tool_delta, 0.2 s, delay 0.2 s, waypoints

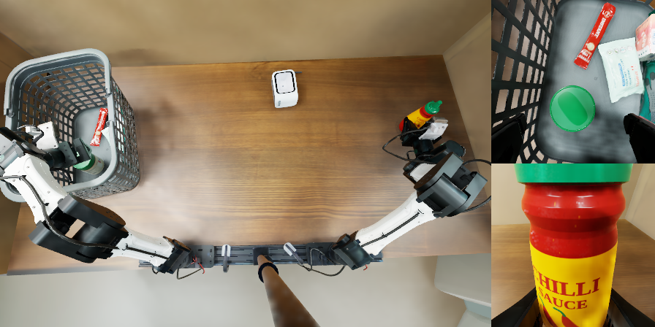R 601 846 418, 4 18 98, 100 1 -4, 52. L -555 742 257, -16 89 43, 93 -1 37, 97. Camera 905, -1 96 29, 100 2 0

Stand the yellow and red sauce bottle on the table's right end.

R499503501500499500459 L498498501501499499501
